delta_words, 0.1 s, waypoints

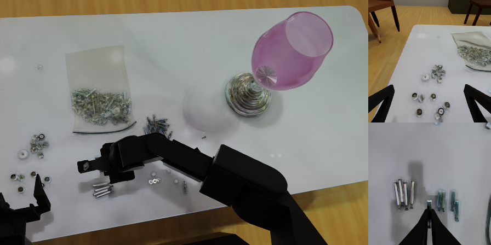R -59 867 135, -39 92 -9, -26 -1 97, 5. L -264 795 85, -19 36 91, 98 -2 21, 99. Camera 920, 17 94 31, 98 -18 0

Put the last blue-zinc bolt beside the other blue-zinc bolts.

R left 15 down 15 near 5 tipright 1 close 5 L right 1 up 1 tipaway 0 close 1
